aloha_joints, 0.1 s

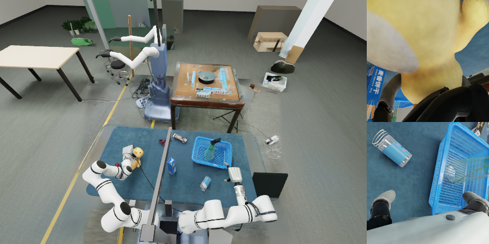R joints 9 -62 -2 -94 -87 87 -5, 328 -393 201, 43 39 -82, 88 1 47, 106, tips 0 67 144, -10 161 153, -14 80 84, -31 80 76, -48 86 70. L joints -55 -65 -7 -100 1 60 31, 487 330 154, 30 -52 -80, 89 45 4, 77, tips 18 78 137, 32 148 146, 27 79 93, 41 82 81, 57 89 63. Camera -101 -62 1304, 64 0 -77, 2 -100 2
[-0.959, -1.141, -0.122, -1.741, 0.020, 1.051, 0.542, 0.72, 0.018, 0.078, 0.137, 0.032, 0.148, 0.146, 0.027, 0.079, 0.093, 0.041, 0.082, 0.081, 0.057, 0.089, 0.063, 0.154, -1.084, -0.027, -1.647, -1.517, 1.525, -0.089, 1.00, 0.000, 0.067, 0.144, -0.010, 0.161, 0.153, -0.014, 0.080, 0.084, -0.031, 0.080, 0.076, -0.048, 0.086, 0.070]

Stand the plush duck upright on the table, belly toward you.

[-0.762, -1.250, -0.143, -1.837, 0.300, 1.365, 0.344, 0.31, 0.018, 0.077, 0.137, 0.032, 0.148, 0.146, 0.027, 0.079, 0.093, 0.041, 0.082, 0.081, 0.057, 0.089, 0.063, 0.154, -1.084, -0.027, -1.647, -1.517, 1.525, -0.089, 1.00, 0.000, 0.067, 0.144, -0.010, 0.161, 0.153, -0.014, 0.080, 0.084, -0.031, 0.080, 0.076, -0.048, 0.086, 0.070]
